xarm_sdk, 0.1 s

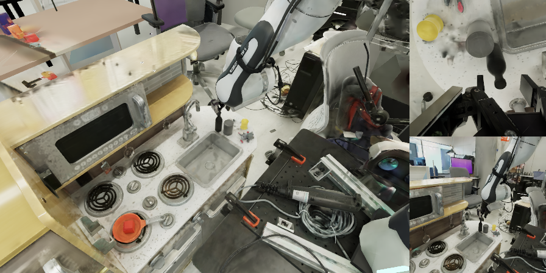R 637 -156 133, 24 -6 -97, 21 98 0, 48. Camera 204 388 755, 46 -47 -75, -71 -70 0
arm.set_servo_cartesian([637.4, -156.2, 132.9, -179.7, 14.3, 167.7])
arm.set_gripper_position(465)

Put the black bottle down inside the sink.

arm.set_servo_cartesian([652.4, -157.5, 111.6, -180.1, 15.0, 167.6])
arm.set_gripper_position(459)
